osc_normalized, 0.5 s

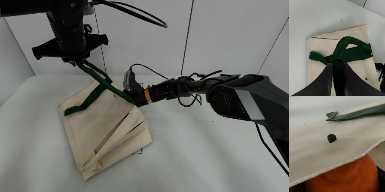R 420 115 57, -3 92 -39, 100 2 -2, 66. L 397 185 272, 49 29 -82, 48 -88 -3, 13. Camera 15 -12 496, 73 2 -69, 2 -100 -1

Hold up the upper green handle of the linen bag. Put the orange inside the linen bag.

[-0.002, 0.011, -0.008, -0.003, -0.004, 0.004, -0.22, 0.000, 0.000, 0.000, 0.000, 0.000, 0.000, 0.86]
